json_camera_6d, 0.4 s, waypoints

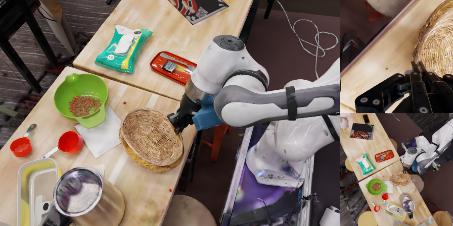R 28 53 852, -30 62 72, -84 18 -51, 5. Camera 848, -1 -52 -86
{"arm": {"position": [0.028, 0.053, 0.852], "rotation": [0.451, 0.761, -0.467, -0.839, 0.183, -0.513], "gripper": 0.005}}

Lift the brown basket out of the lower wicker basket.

{"arm": {"position": [0.033, 0.062, 0.865], "rotation": [0.456, 0.759, -0.464, -0.839, 0.193, -0.508], "gripper": 0.026}}
